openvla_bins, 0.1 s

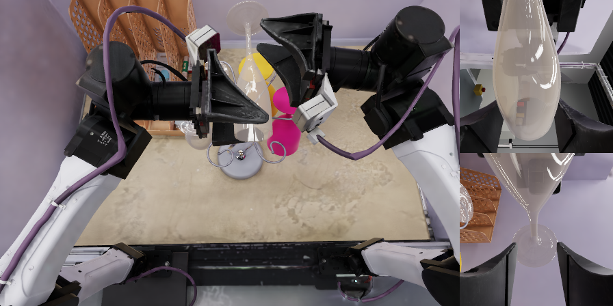R 57 -179 403, -99 -14 6, -1 -32 -95, 47. L 38 -44 362, 100 -1 -1, -1 -32 -95, 53. Camera 801, -1 -31 -95

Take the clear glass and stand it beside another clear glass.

125 128 129 128 127 127 133 128 128 128 128 128 128 36
